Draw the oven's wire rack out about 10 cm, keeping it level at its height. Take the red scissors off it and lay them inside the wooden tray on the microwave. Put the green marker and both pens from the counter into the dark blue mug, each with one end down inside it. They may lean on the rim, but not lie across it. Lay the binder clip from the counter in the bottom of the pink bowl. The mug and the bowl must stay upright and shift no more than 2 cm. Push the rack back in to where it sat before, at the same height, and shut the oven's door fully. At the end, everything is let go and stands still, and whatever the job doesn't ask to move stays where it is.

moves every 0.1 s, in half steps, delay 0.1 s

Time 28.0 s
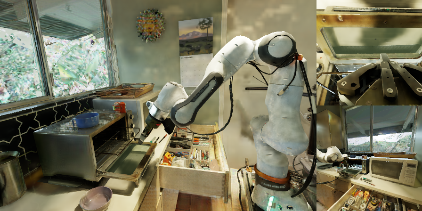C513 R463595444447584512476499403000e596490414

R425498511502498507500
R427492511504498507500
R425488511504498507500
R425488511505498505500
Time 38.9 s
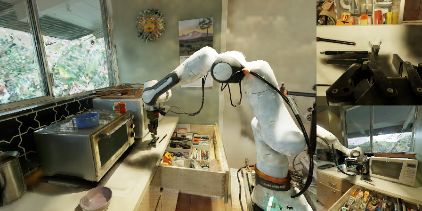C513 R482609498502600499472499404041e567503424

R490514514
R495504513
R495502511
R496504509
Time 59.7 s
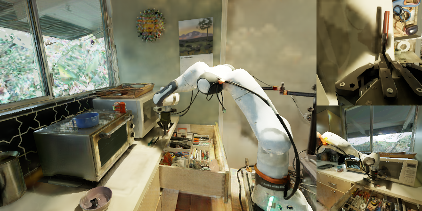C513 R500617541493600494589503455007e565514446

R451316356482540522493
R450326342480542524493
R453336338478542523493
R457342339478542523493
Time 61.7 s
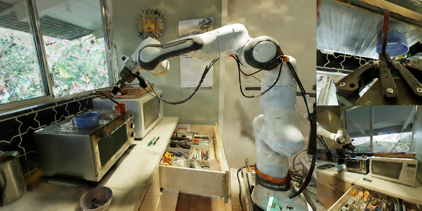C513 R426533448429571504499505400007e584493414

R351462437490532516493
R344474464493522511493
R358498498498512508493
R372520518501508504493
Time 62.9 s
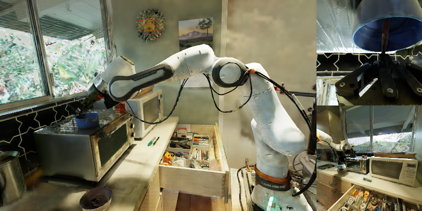C513 R395548441424564510486498401007e558507415

R541494492
R537494493
R535494492
R535494492
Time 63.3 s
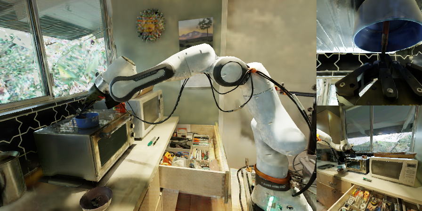C513 R396548441424564510486499401007e560506415

R531494493
R524492494
R517494498
R508496502
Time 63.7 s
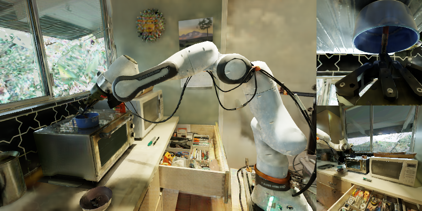C513 R400547440425565511485500401007e562504414

hold
R498502501
R494502501
R494500499
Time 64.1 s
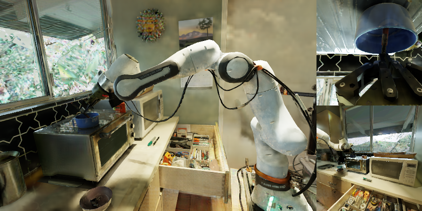C513 R400547440425566511485500401007e563503414

R494500501
R494498501
R493498502
R494498501
R494498501
R494498501
R494500501
R494500501
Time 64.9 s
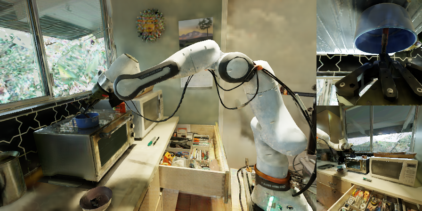C513 R400547440426566511485500401007e563503414

R494502501
R496502501
R496502501
hold
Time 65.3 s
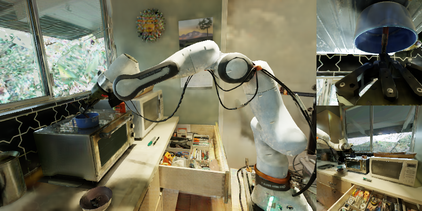C513 R400547440425566511485500401007e562504414

hold
hold
hold
hold
R502500500500500502514
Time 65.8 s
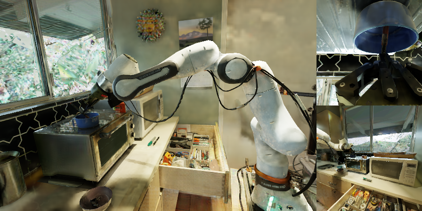C513 R399547440425566511485500401007e562504414

R502500500500500502513
R502500500500500502512
hold
hold
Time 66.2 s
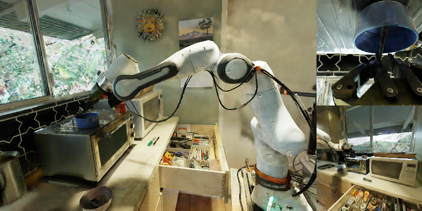C513 R399547440425566511485500401019e562504414

hold
hold
hold
hold
hold
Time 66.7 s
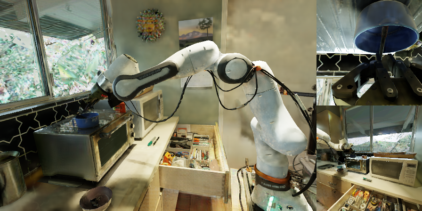C513 R399547440425565511485500401019e562504414

hold
R513474497
R524446496
R567436488
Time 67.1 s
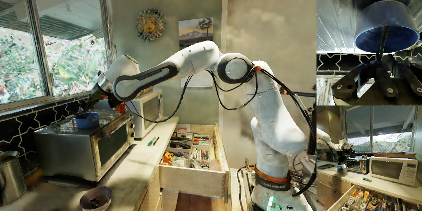C513 R399545441424564512485500401019e564503414

R610438482
R655464491494510490500
R685486502491518487500
R692510533482536481500
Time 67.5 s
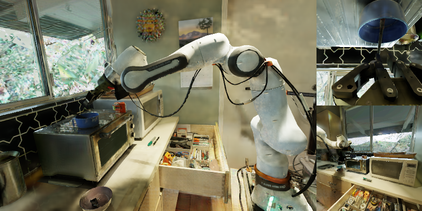C513 R416536441425564514479497402019e578496413

R688528556475550477500
R679536577469560474500
R668536587469564474500
R654538593469568476500
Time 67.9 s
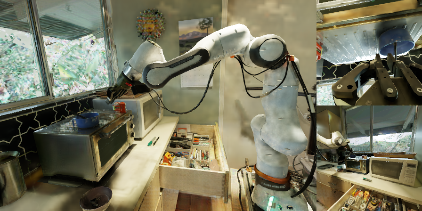C513 R439541452438575523451486414019e594490413

R645540595469568476500
R632552600469568476500
R625562605471568476500
R613582612471566476500
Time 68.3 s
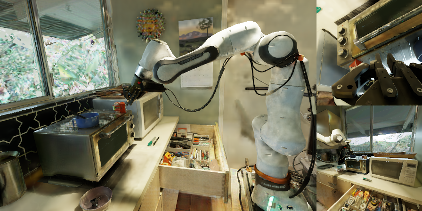C513 R456547466453584527427480435019e600489413

R603598618473566477500
R588614620473564477500
R571626620472562479500
R557634619470562478500
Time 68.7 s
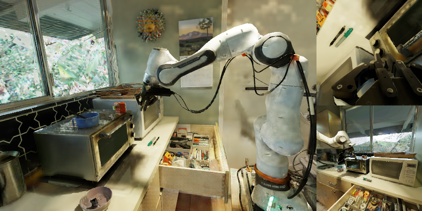C513 R472563484471592528408482465019e597490416

R551638620470560478500
R545634620470560478500
R540630623470560478500
R534624620470560478500
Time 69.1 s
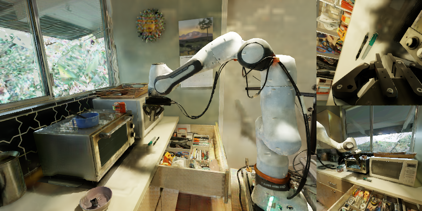C513 R482585502487597520401488497019e586494423

R531622619472558479500
R513616598478548482500
R497614580483536486500
R480602549488522491500
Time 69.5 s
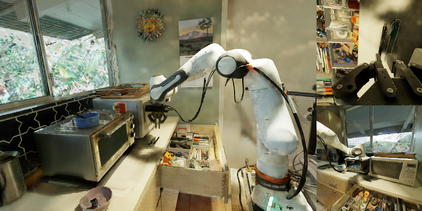C513 R489604518498599510403496523019e573501431

R469590527491512494500
R466564514495506497500
R467542510
R471520507
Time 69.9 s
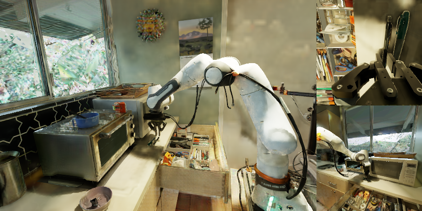C513 R487617520502600507404500528019e565508436

R476506506
R478498505
R481496503
R483496502
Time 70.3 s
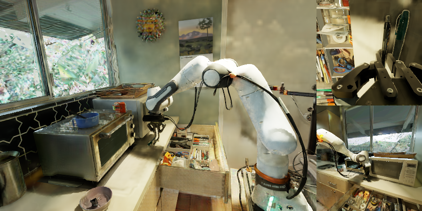C513 R486618521502600507404500528019e563509436

R483498502
R487500501
R492502500
hold
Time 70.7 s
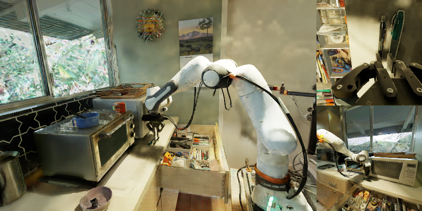C513 R484618521501600507404499528019e563510437

hold
R504498499
R505496497
R503496497
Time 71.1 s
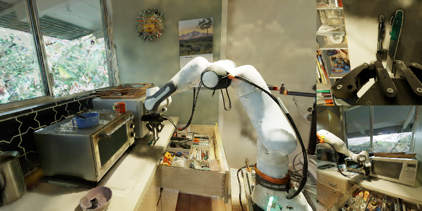C513 R484618521501600507404499529019e562510437

R503498497
R501498496
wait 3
R504516499
R505534497
R505544497
